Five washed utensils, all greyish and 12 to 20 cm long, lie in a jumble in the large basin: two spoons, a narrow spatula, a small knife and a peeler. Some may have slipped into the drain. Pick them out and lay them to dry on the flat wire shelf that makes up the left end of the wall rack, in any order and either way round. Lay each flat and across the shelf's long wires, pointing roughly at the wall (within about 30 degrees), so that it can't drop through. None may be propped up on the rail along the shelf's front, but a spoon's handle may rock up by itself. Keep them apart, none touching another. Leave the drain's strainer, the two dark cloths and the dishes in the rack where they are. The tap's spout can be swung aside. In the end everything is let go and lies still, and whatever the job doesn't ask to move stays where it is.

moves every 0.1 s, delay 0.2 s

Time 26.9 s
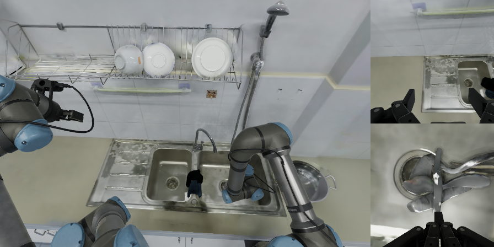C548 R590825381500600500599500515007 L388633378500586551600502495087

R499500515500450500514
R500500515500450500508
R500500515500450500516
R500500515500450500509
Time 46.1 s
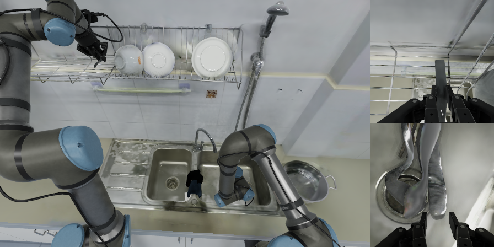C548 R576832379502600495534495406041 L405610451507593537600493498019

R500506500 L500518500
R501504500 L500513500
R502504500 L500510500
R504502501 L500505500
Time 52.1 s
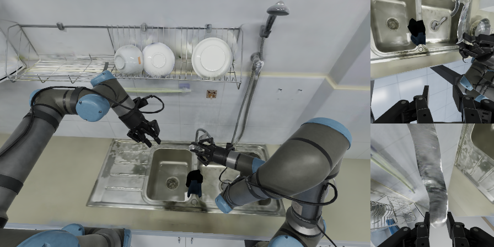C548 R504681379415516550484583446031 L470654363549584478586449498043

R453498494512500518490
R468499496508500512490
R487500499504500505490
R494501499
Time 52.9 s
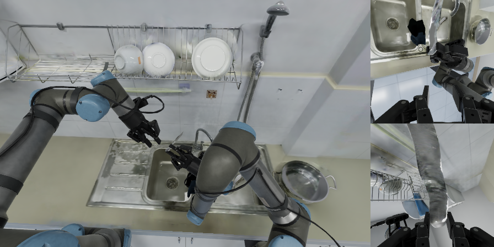C548 R480680376416477549456583465031 L470654363549584478586449498043

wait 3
L502505505499499498500
L503509510499498496500
L507520522498496490500
L510527530497494486500
L512535537496492483506
L513536538496492483506
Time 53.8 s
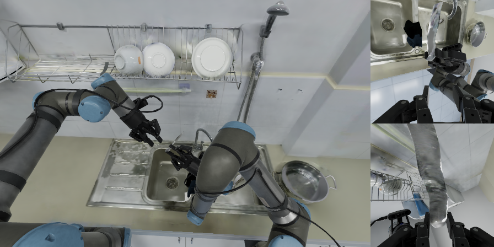C548 R480680376416477549456583465031 L471657366554582479584445500043

L513537539496492482507
L513536539496492482500
L512536539496492482500
L513536539497492482500
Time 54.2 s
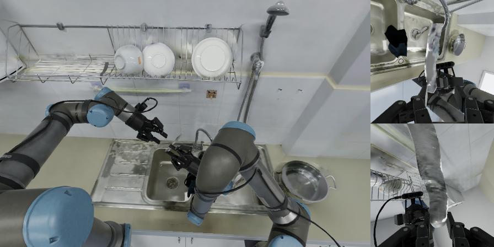C548 R480680376416477549456583465031 L476671382574564483567426512050

L515532531497493485500
L517528523497494488500
L519521508498497493500
L522517499499499496500
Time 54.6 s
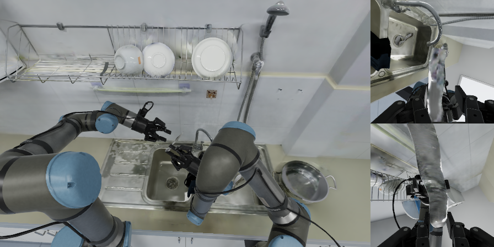C548 R480680376416477549456583465031 L481683395588547489548415520050

L520511493
L517509494
L511506495
L507505496
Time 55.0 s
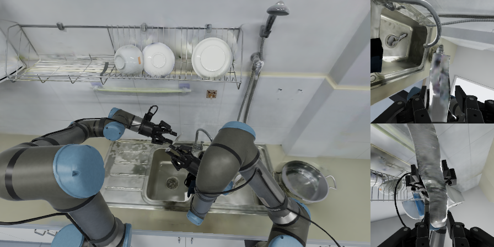C548 R480680376416477549456583465031 L488688396590542490543412521050

L503502498500500500460
L501502499500500500460
L500501500500500500460
L500501500500500500462
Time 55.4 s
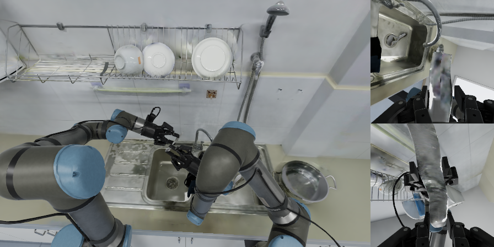C548 R480680376416476549456583465031 L491689395590542490543413521043

L500501500500500500462
L500501500500500500462
hold
hold
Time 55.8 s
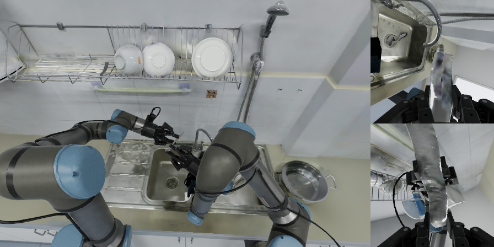C548 R480680376416477549456583465031 L491689395590542490544412521038

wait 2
R500499500500500500516
R500499500500500500516
R500500500500500500516
R501499500500500500510
R505500497 L496498502
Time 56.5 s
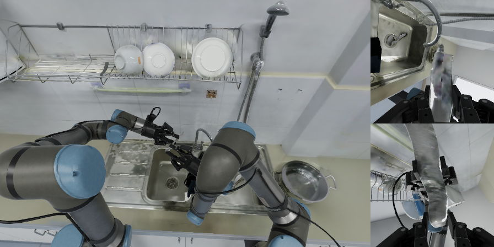C548 R480680376416477549456583464041 L491689395590542490543412521038

R509502495 L492497504
R520504493501500496500 L480487506501499503490
R528506493502500491500 L471478506503499505490
R542505497504499481500 L459462500506498510490
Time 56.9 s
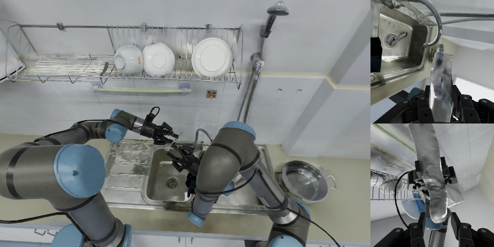C548 R482680375416477549457583464047 L489689395590542490544413522038

R548504501506498474500 L454454495509498513490
R555502508508497467500 L450444488511498516490
R555502511509496463500 L450442486511498517490
R557501514510496461500 L449439483511498518490
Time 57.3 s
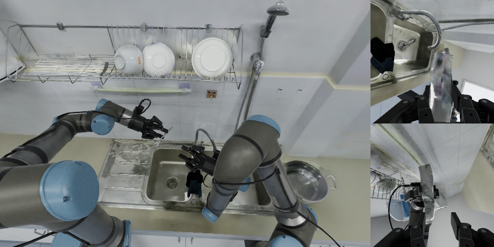C548 R497682374412496547480593469047 L475675394584554495554418516038

R557502513510496461500 L449440483512497519490
R558508511511493462500 L449440483512497518490
R559515508511489463500 L449440483512497518490
R561526504511483466500 L448440487511498518490
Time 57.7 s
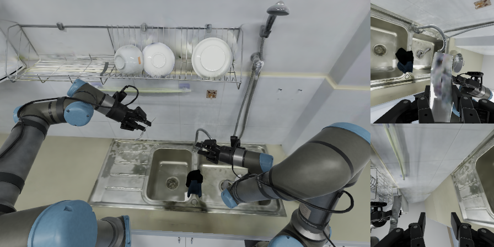C548 R514683379415529544522595480047 L459657389571570504570429509038

R562533501510479468500 L446441489511498518490
R564541499509475469500 L444445497509499517490
R564543498509474469500 L442447501508499517490
R565545497509473469500 L441449508507499517490
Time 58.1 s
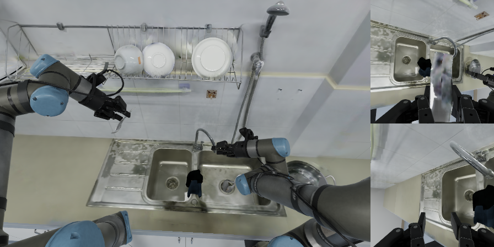C548 R539694381429562533567574505047 L437633383551584518585448502038

R565545497509474469500 L439449510507499517490
R564546499508473470500 L439450512507499516490
R563547500508473471500 L439450512507499516490
R556551506507470474500 L444457519506499515490
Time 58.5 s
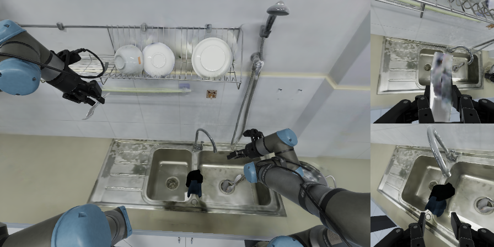C548 R563711381448583521582542538047 L416614385532591526595468499038

R550554510506468477500 L449462526506500514490
R539560519503465481500 L460476543504500511490
R533562523502464484500 L468484555504500509490
R528565528501462486500 L477496569502499506490
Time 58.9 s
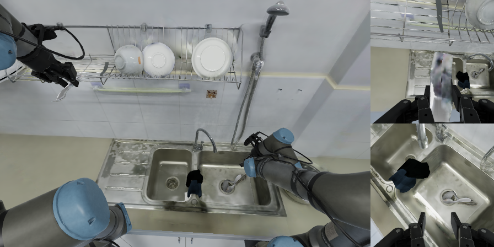C548 R582729383470594514569512571046 L396599392514593533599486498038

R528565528501462487500 L480499573502499506490
R527566529501462487500 L483502576501500505490
R526566528501462487500 L483502576502500505490
R523565526501464489500 L485505572501500504490
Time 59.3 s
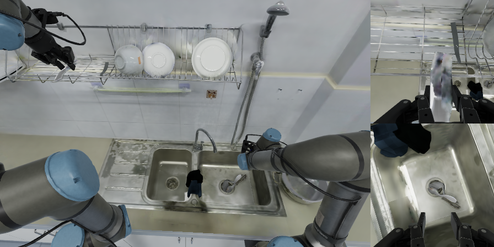C548 R592753394483599505529500596046 L386597416506593535600494498038

R519565523500466490500 L487508567501499504490
R513564519500470494500 L491514555
R510564517500472496500 L493519545
R506563515500474498500 L496521528
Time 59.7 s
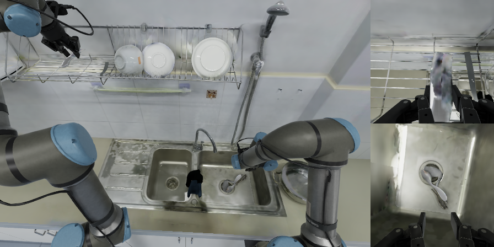C548 R600776403496600501484498599046 L380599442501593537600499499038

R506563514500475498500 L497520519
R505563513499475498500 L499515507
R506563513499475499500 L499510503
R505557512499477499500 L500505499
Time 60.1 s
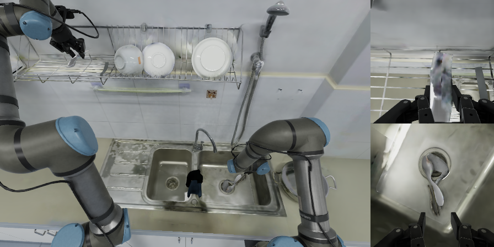C548 R602799409498600501453499588046 L378607453501593537600500499038

R505551510500480499500
R503536507500486499500 L500498499
R503526505500491499500 L500498499
R502511502500496500500 L500498499
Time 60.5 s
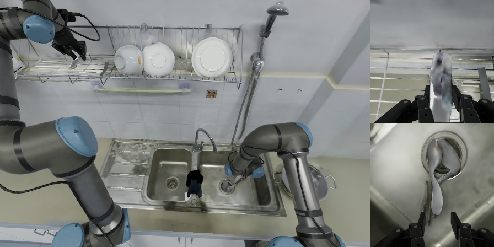C548 R603819413500600500430500572046 L378609453501593536600500499038

R502506501
hold
hold
hold
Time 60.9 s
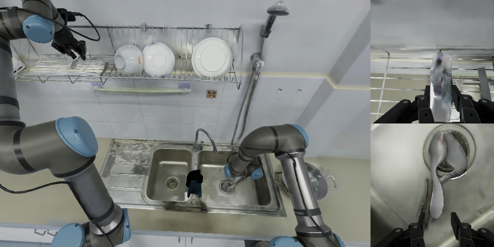C548 R603823414500600500426500567046 L378609453500593537600500499038

hold
R500507498500502499500 L500503500
R498512497500504499500 L499507500501501500490
R498518496500505500500 L499514501
R497519498500504500500 L499519501
R499516499 L500521501
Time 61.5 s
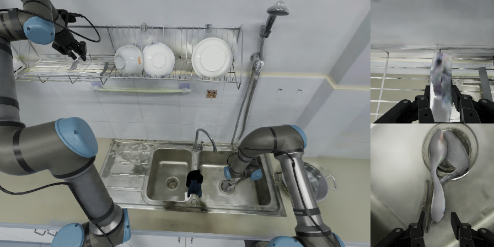C548 R603826413501600500428501570046 L378610453500593537600500498038

R499511500 L500520500
R500507500 L500515500
R500506500 L500511500
R500504500 L500507500
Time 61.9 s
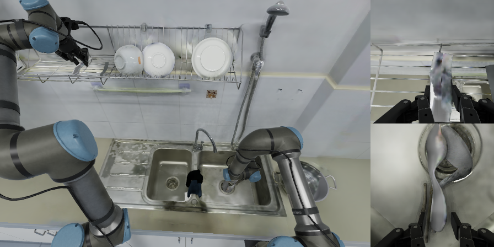C548 R603831413501600500430501572046 L378616453501593537600500498038

R500503500 L500505500
L499503500
hold
hold
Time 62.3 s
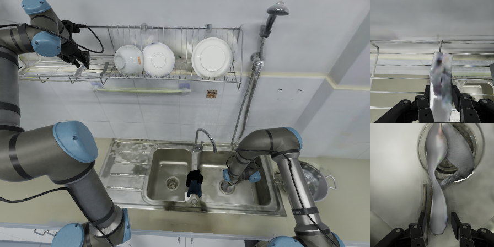C548 R603833413501600500430501572046 L378620453501593537600500498038

hold
R500500500500500500460 L500500500500500500514
R500500500500500500460 L500500500500500500512
R499500500500500500460 L500500500500500500512
R500500500500500500470 L500500500500500500505
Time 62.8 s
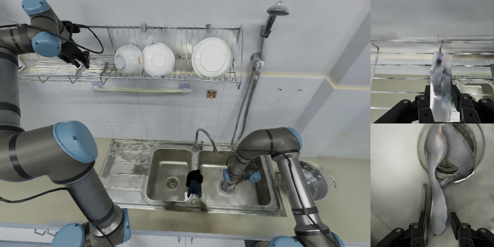C548 R603833413501600500430501572038 L378620453501593537600500498042

R500500500500500500472
R500500499500500500472
R500497500500500500472 L500496500
R500494499 L500492500
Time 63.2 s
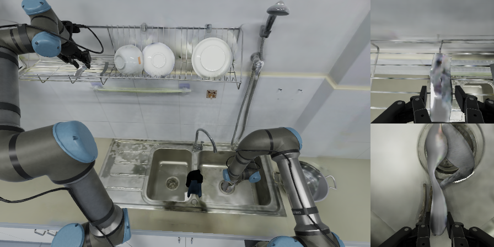C548 R603833413501600500430500572029 L378620453501593537600500498050

R500487500 L500483500
R500482500 L500479501
R500479501 L500473501
R499478501 L500472501
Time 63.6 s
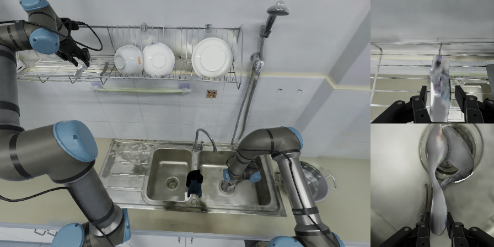C548 R603831413501600500430501572029 L378616453501593538600500498050

R499485502 L500482501
R499492501 L500493501
R500499501
hold
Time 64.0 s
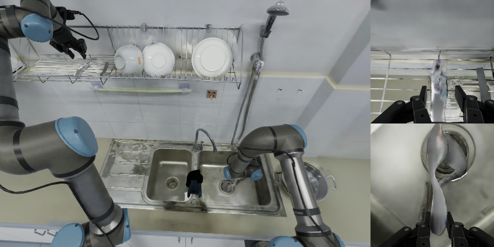C548 R603824413501600500430501572029 L378607453501593538600500498050

R500499502
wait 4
R500493500 L500497496
R500488500 L500493493
R500472498501502501490 L499487479
R499462497501504501490 L499482468499500499500
R498444492504512503490 L500482449498500498500
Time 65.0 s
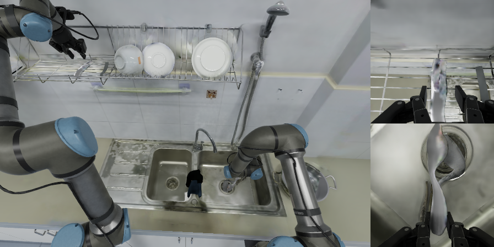C548 R603821413501600500430500572029 L378606451501593537600500498050

R497436487506517504490 L501484440497501498500
R496427481509525505490 L502489428497501497500
R496425479511529506490 L503491425496501497500
R494426477510534506490 L508497425495501496495
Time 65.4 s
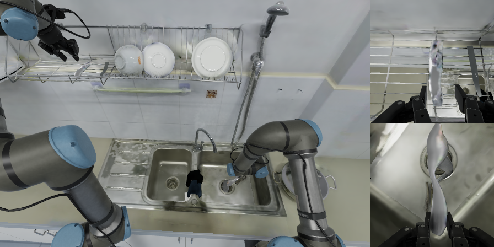C548 R602801409497600506443494582029 L379600433503594535600498497050

R491429477507534507490 L513500429495502496495
R485435478502536508490 L525511438493502494494
R482440479498538509490 L535518444492502493500
R478445480494540510490 L548527452490503492500
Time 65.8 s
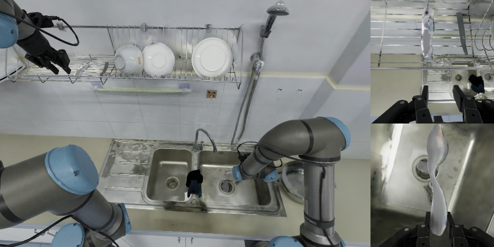C548 R600775401494598518481481596029 L383599407509595529600492496045

R477448480492541510490 L554532456490503491500
R476449480492541511490 L558535459489503491500
R476449480492541511490 L558535459489503491500
R476449480492541511490 L559535461490503492500
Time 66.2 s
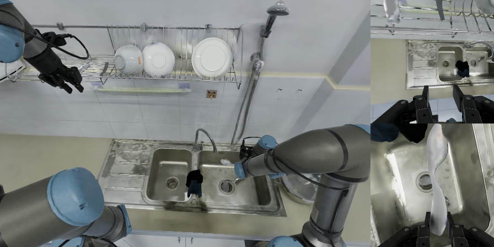C548 R593754394491599514533489594029 L401609390520597517598481494044

R475449480491540511490 L559537464490503491500
R474450481492540512490 L560539469490503492500
R473450483493540513490 L561541474490503492500
R466452490496538516490 L562542478491503493500
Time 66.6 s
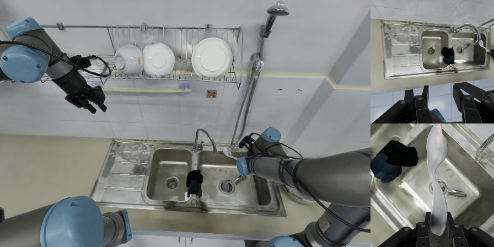C548 R584736386483598510576506565029 L423623377531595503595469494044

R460453495499535519490 L562543481491502492500
R450455503505532524490 L562543482491502492500
R446456508508531526490 L562543482491502493500
R442457512511530528490 L556540483491503494500
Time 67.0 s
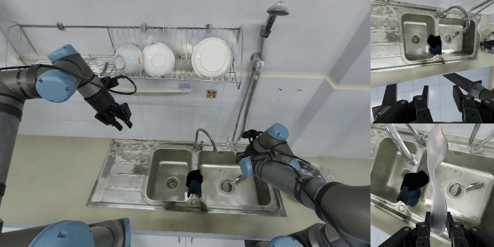C548 R571718383469593517593527523028 L445638369540591491591459495044

R442457512511530528490 L550536485492502494500
R442457512511530528490 L535525490494502495500
R442456512510530528490 L524517493497501497500
R443459511510528529490 L510507497
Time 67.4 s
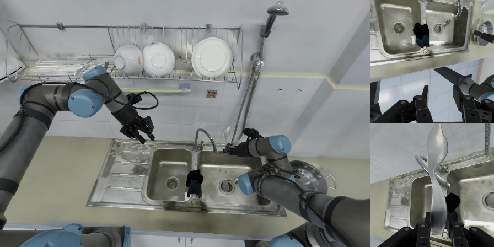C548 R550702386450575544581558494028 L465652364547586480587451497044

R443462509509526530490 L504504498
R445472503507519533490
R445478498506514535490
R448489491505506538490
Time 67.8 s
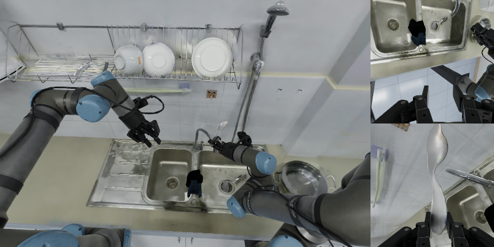C548 R529686390447548570549585479028 L470655363549585479586450497044

R448493487504501540490
R449498485504498542490
R448497485505498542490
R449498485505498542490
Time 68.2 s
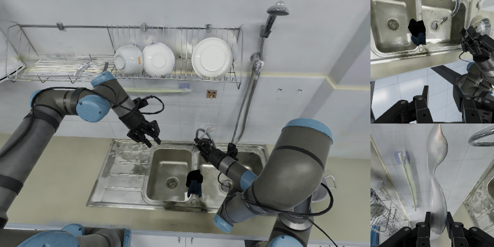C548 R510681386437515576500598481028 L470655363549585479586450497044

R450497485505498541490
R454497485504498538490
R459498487504498534490
R471499491503499524490
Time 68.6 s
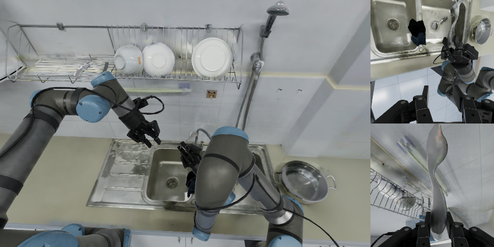C548 R494679381436480574455588485028 L470655363549585479586450497044

R480500494502499516490
R491500497501500507490
R496501498500499503490
R500502499
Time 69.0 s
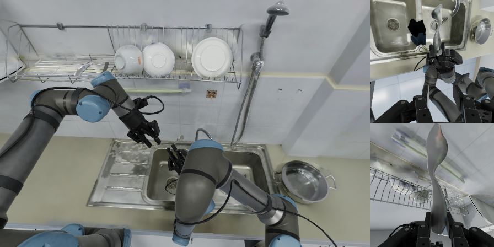C548 R482678377446457572427567487028 L470655363549585479586450497044

R500502499
hold
hold
L503505506499498498500
